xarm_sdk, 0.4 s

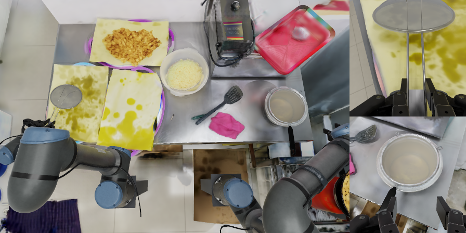R 261 -687 286, 55 22 -81, 38 -92 0, 54. L 369 660 62, 67 -14 -73, -37 -91 -17, 25. Camera 73 -6 1217, 26 0 -96, -2 -100 0
right.set_servo_cartesian([261.3, -687.4, 286.5, 179.8, -36.2, 22.6])
right.set_gripper_position(521)
left.set_servo_cartesian([368.5, 660.3, 61.6, -167.2, -41.7, -30.8])
left.set_gripper_position(246)

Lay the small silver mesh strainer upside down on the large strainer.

right.set_servo_cartesian([261.3, -687.4, 286.7, 179.7, -36.3, 22.6])
left.set_servo_cartesian([367.7, 653.4, 113.1, -167.1, -41.7, -30.8])
left.set_gripper_position(0)
